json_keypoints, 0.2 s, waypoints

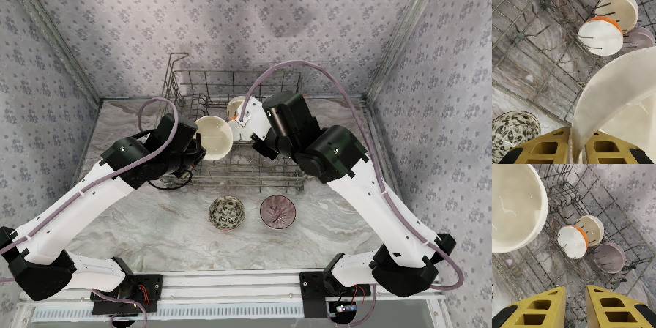R 289 -86 379, 72 35 -60, 66 -61 44, 14. L 283 75 284, 59 -27 -76, 46 -66 59, 6. Camera -119 -48 902, 51 0 -86, -2 -100 -1
{"right": {"points": [202.7, -128.1, 451.0, 277.6, -75.1, 371.8, 300.3, -95.9, 386.7]}, "left": {"points": [212.0, 107.0, 375.4, 289.0, 66.6, 291.7, 276.9, 83.8, 276.3]}}

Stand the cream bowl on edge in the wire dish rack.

{"right": {"points": [202.7, -128.1, 451.0, 277.8, -75.3, 371.9, 300.1, -95.8, 386.6]}, "left": {"points": [212.5, 85.7, 375.8, 294.2, 43.6, 298.2, 286.0, 56.4, 285.2]}}
